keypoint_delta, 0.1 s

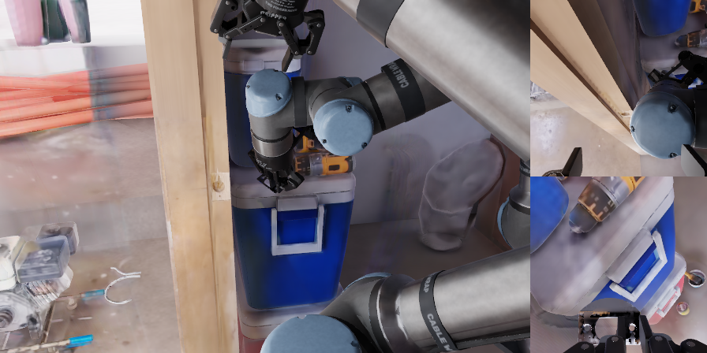R 18 403 930, 5 80 60, 74 37 -57, 16. L -18 106 706, -30 78 54, 95 26 16, 88. Camera 455, -1 38 92, 100 2 0

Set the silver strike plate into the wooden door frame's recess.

R493506421520466529487465545 L500500500
